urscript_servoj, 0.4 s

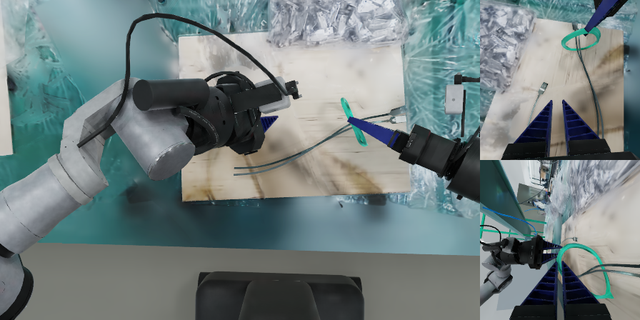R joints -18 -34 19 -58 -133 63 -130, 390 -129 83, 46 87 -17, 11 -25 -96, 9. L joints -47 37 -54 -85 67 48 119, 408 2 49, 18 -58 -79, -96 -28 -1, 20. Camera 303 -9 856, 3 8 -100, 2 -100 -8
servoj([-0.3150, -0.5987, 0.3254, -1.0107, -2.3250, 1.1082, -2.2634]) # right
rq_move(232) # right
servoj([-0.8239, 0.6526, -0.9357, -1.4814, 1.1774, 0.8365, 2.0816]) # left
rq_move(206) # left

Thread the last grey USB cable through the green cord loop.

rq_move(255) # right
servoj([-0.9788, 0.6348, -0.9094, -1.0435, 1.4943, 1.0188, 2.6259]) # left
rq_move(200) # left
